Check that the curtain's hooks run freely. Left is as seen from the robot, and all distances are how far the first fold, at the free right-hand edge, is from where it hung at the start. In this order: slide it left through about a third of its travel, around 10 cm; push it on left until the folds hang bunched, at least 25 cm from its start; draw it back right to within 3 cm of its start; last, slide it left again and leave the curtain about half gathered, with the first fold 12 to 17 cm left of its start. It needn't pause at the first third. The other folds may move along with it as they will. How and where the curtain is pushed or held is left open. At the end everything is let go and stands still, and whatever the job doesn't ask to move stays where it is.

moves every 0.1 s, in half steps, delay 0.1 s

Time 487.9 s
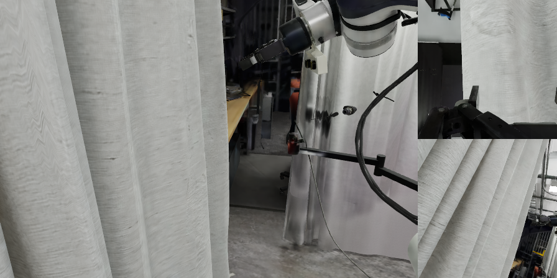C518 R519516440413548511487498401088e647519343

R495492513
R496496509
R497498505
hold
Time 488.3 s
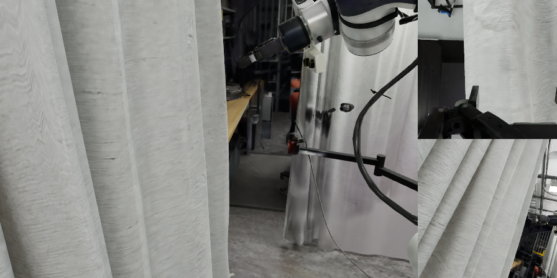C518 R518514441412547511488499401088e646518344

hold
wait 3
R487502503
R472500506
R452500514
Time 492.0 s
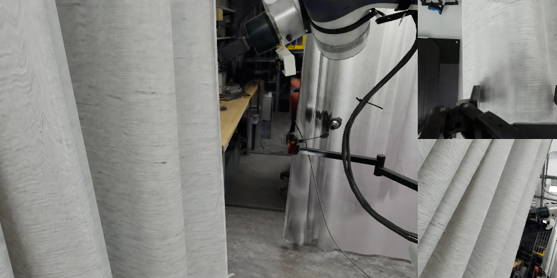C518 R496514421413548511487500401086e640513339

R449500339
R449502341
R451502344
R454502357
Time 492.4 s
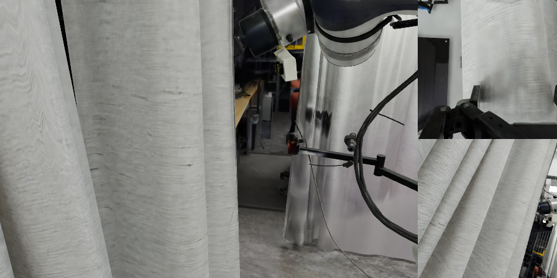C518 R491514401413548510488499401086e643514332

R455502369
R462502393
R466502415
R473502439
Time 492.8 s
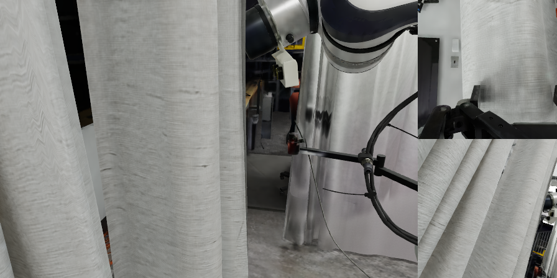C518 R487514384413548509489499401085e645515327

R477502456502506500490
R480502471502506500490
R482502480502506500490
R483502484504506501490
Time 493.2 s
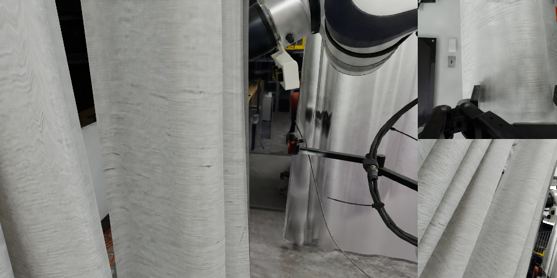C518 R486514379413548509489499401085e646516326

R485502486504506501490
R485502486502506500490
R485502486502506500490
R485502486502506500490
R485502486502506500490
R488502499502506500490
R491502514502506500490
R498502547502506500490
R506502577504506501490
R514502614
R518502633
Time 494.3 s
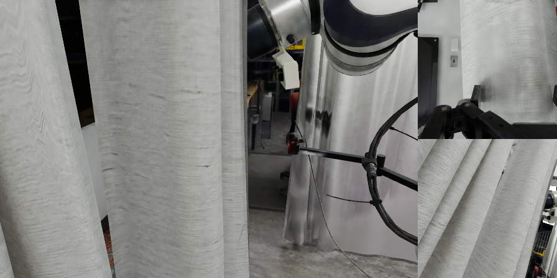C518 R488514384412547510488498401084e646516327

R518504639
R518504639
R515504634503500495490
R516504633504500493490
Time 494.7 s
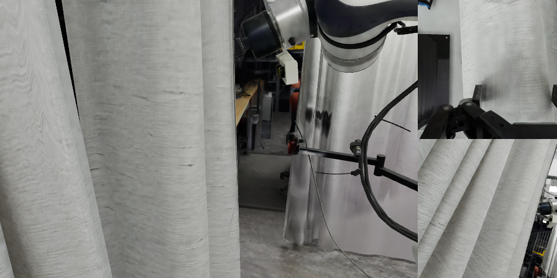C518 R493514405411545511487498401082e645515334

R514504630504498493490
R514504630504498493490
R510504621504498493490
R508504610504498493490
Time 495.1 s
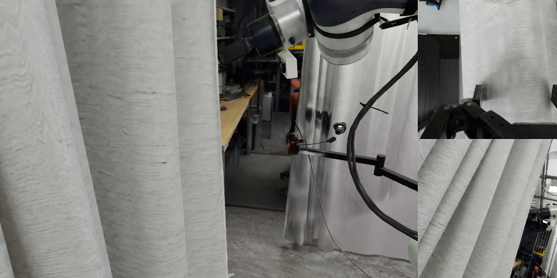C518 R498514425411545511486498401081e642515341

R503504589504498493490
R497504569504498493490
R492504545503498495490
R486504528503498495490
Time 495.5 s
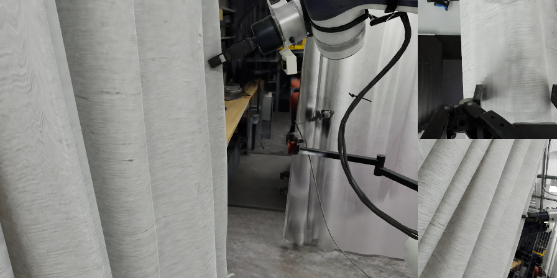C518 R502514439411545512486498401081e639514348

R483504511503498495490
R479504502503498495490
R478504497501498494490
R479504495
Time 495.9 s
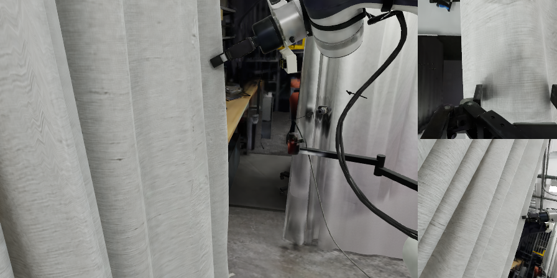C518 R503514442412545512486499401080e638514349

R479504495
R479504495
R479504495
R479504495
R474504480
R471504465
R462504432
R455504400
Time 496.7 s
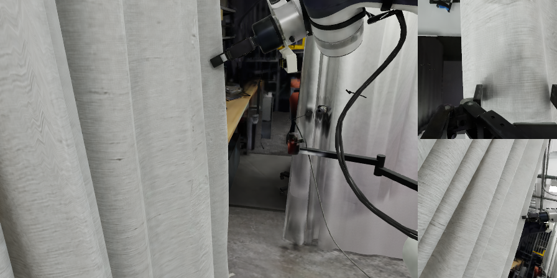C518 R503514442412546512486499401080e638514348

R445504361
R438504337
R436504334
R439504341
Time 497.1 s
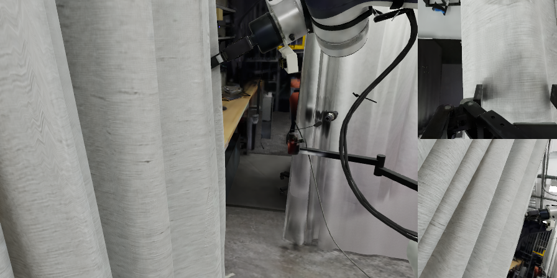C518 R500514429413548512486499401080e639513342

R444504365
R450504384
R456504412
R460504432
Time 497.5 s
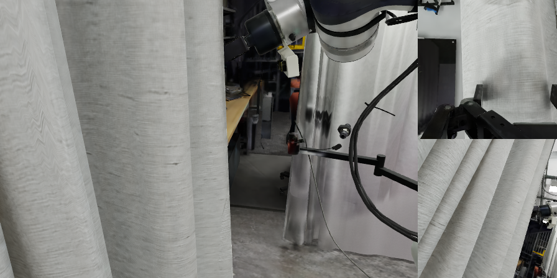C518 R496514413413548511487499401080e642514336

R464504449
R466504460
R467504464
R468504466
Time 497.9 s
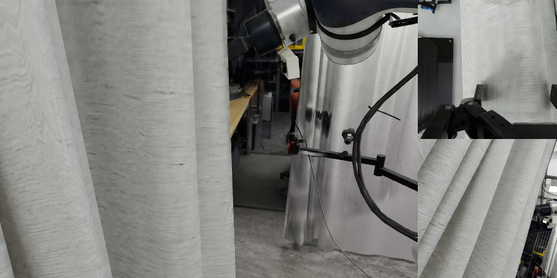C518 R495514410412547511487499401080e643514335

R468504466
R468504466
R468504466
R468504466
R489502483502500500514
R512500501502500500509
R536500496502500500509
R562502495
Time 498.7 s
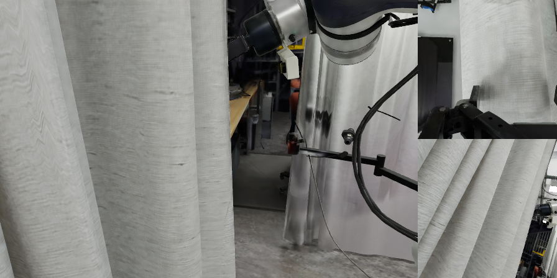C518 R495514410412547511487498401088e644515334

R589500487
R611502477
R617508472505498497500
R610512467505498495500
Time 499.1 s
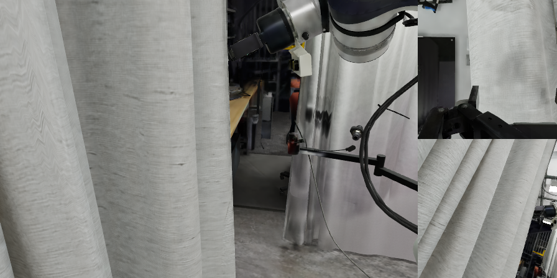C518 R503512412412546511486497401088e648518333

R581514469505498495500
R552516470507500495500
R530518474507500495500
R519520478506500493500
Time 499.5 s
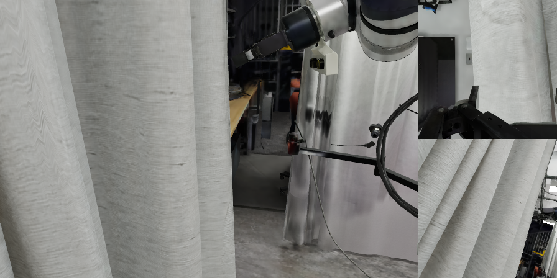C518 R513511410411545510487497401088e654523329

R516520481506500493500
R518516483508502493500
R518512483505502495500
R517508487
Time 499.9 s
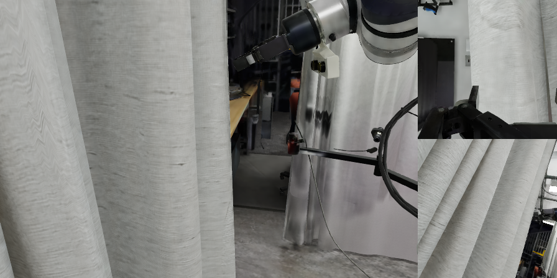C518 R513513409412546510488499401088e655524328

R512504490
R505502497
hold
R496500501
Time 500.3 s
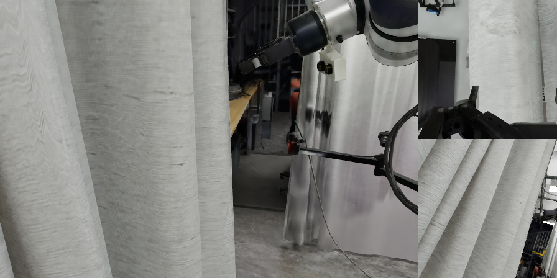C518 R516514407412547512487501401088e656525326

R495498503
R495498503
R495498503
R495498503
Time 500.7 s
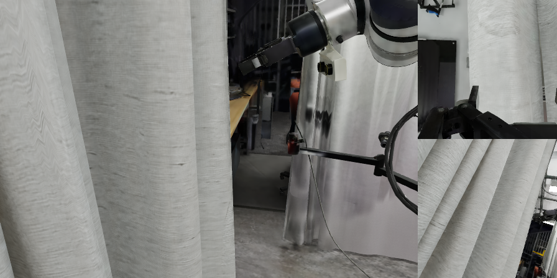C518 R516514407412547512487500401088e656525326

R495498503
R495498503
R495498503
R495498503
R495496503
R497496503
R499496504
R499496504
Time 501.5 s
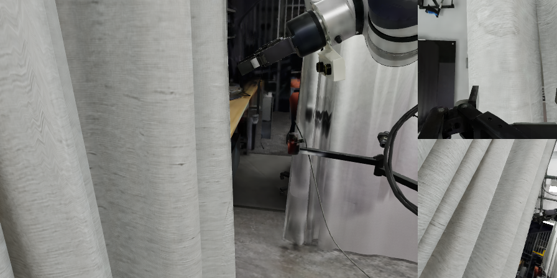C518 R515514407413547511487500401088e656525326

R501498504
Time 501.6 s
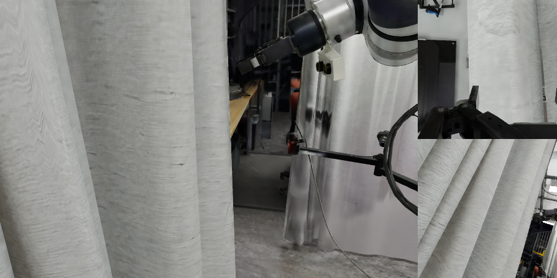C518 R515514407413547511487500401088e656525326

done
